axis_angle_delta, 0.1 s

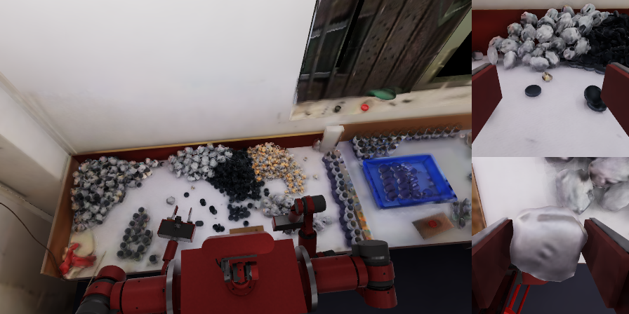R 254 -246 112, 0 -1 -100, 3 -100 1, 45. L 410 234 91, 96 -26 -13, -26 -96 -1, 65. Camera -105 7 1372, 52 -4 -85, -10 -99 -2

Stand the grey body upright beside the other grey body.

right position: 2.1 6.4 0.4; rotation: 0.00 0.01 1.00 13.9; gripper: 0.0
left position: -3.3 -5.0 1.0; rotation: -0.05 -0.05 -1.00 11.4; gripper: 6.5
